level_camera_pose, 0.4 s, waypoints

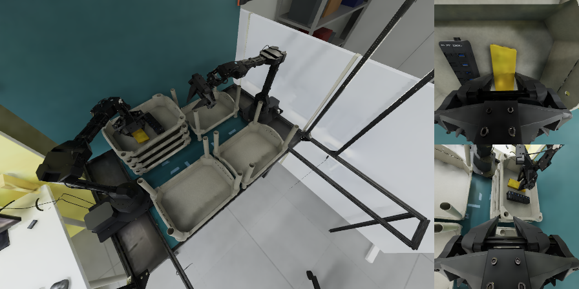R -121 523 581, -72 66 -21, -60 -46 65, 36. L -421 671 532, 2 100 3, -74 3 -67, 57. Camera 867, 0 83 56, 100 0 0
R470631395428566479440454565036 L395668383502600503426503433057

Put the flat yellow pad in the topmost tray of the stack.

R470631395428566479439455565036 L394668383502600503425504433074
